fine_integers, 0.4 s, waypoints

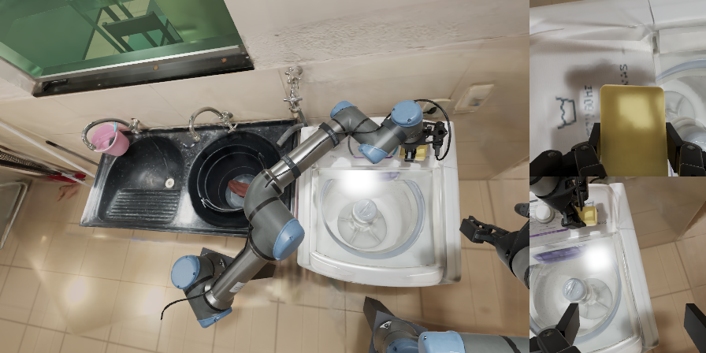R 370 -434 438, 50 2 -87, 0 -100 -2, 87. L 664 -298 114, 9 -25 -97, -99 -8 -8, 54. Camera 192 -156 1120, 23 35 -91, 30 -91 -28
36951,-43360,43777,-30167,99,-8047,8724,66381,-29807,11361,21942,-20498,3590,5364

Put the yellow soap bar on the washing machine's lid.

36951,-43360,43781,-30167,99,-8047,8725,63623,-27988,14725,21761,-20668,3294,1326
